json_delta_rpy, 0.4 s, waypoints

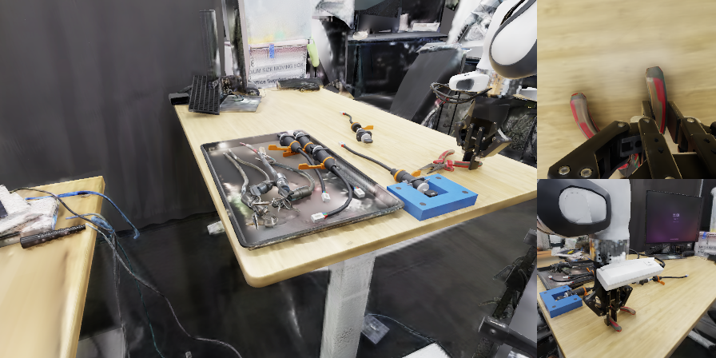R 373 -263 18, 1 0 -100, -89 45 0, 18. Camera 206 534 346, 66 -58 -48, -67 -74 -3

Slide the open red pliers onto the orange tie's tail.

{"arm": {"position": {"x": -0.1, "y": 20.0, "z": -1.1}, "rotation": {"roll": 0.2, "pitch": 0.7, "yaw": -1.4}, "grip": 0.00}}
